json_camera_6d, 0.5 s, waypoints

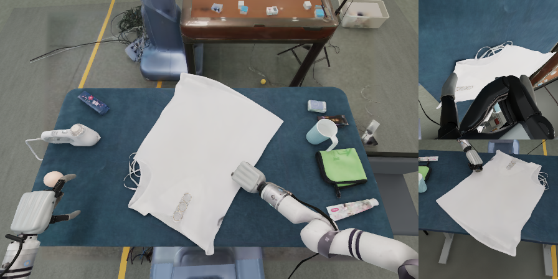R 138 159 719, 1 43 90, -82 -51 26, 8, tips -14 99 111, -31 109 138, -28 70 86, -43 79 73, -62 80 69. L -424 174 569, 52 -10 85, -11 -99 -5, 100, tips 26 66 139, 37 158 147, 33 78 77, 44 84 63, 57 82 49. Camera 745, -2 -37 -93
{"right": {"position": [0.138, 0.159, 0.719], "rotation": [-0.573, 0.742, -0.348, -0.820, -0.512, 0.258], "gripper": 0.008, "thumb": [-0.014, 0.099, 0.111], "index": [-0.031, 0.109, 0.138], "middle": [-0.028, 0.070, 0.086], "ring": [-0.043, 0.079, 0.073], "little": [-0.062, 0.080, 0.069]}, "left": {"position": [-0.424, 0.174, 0.569], "rotation": [-0.845, 0.064, 0.531, -0.108, -0.993, -0.052], "gripper": 0.100, "thumb": [0.026, 0.066, 0.139], "index": [0.037, 0.158, 0.147], "middle": [0.033, 0.078, 0.077], "ring": [0.044, 0.084, 0.063], "little": [0.057, 0.082, 0.049]}}

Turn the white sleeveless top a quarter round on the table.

{"right": {"position": [0.086, 0.192, 0.707], "rotation": [-0.803, 0.475, -0.359, -0.591, -0.711, 0.381], "gripper": 0.000, "thumb": [-0.014, 0.099, 0.111], "index": [-0.031, 0.109, 0.138], "middle": [-0.028, 0.070, 0.086], "ring": [-0.043, 0.079, 0.073], "little": [-0.062, 0.080, 0.069]}, "left": {"position": [-0.373, 0.166, 0.586], "rotation": [-0.869, 0.027, 0.495, -0.001, -0.999, 0.053], "gripper": 0.080, "thumb": [0.024, 0.075, 0.135], "index": [0.040, 0.147, 0.148], "middle": [0.033, 0.078, 0.077], "ring": [0.044, 0.084, 0.063], "little": [0.057, 0.082, 0.049]}}
